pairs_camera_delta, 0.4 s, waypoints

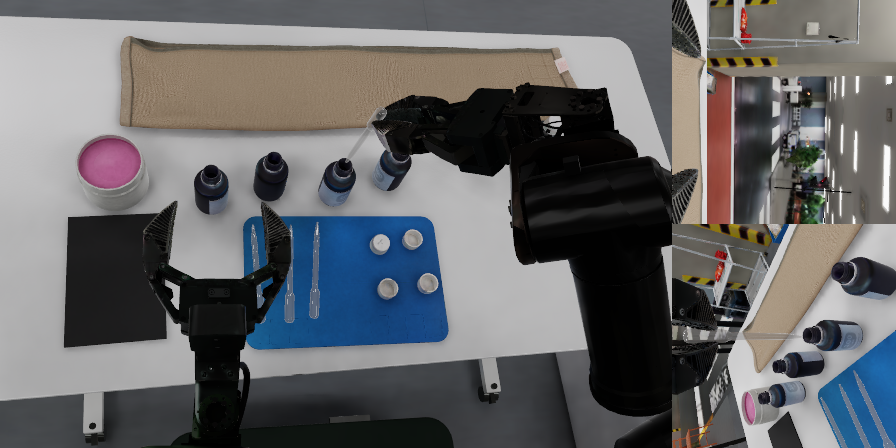R 55 -125 734, -74 -19 64, -54 74 -41, 11. L -133 -38 694, -6 -91 41, 98 1 19, 94. Camera 855, 18 -37 -91

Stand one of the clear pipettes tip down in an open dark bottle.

R: position x=-7 y=+10 z=+37 rotation rx=+0.0 ry=+0.1 rz=-0.1 grip=-11
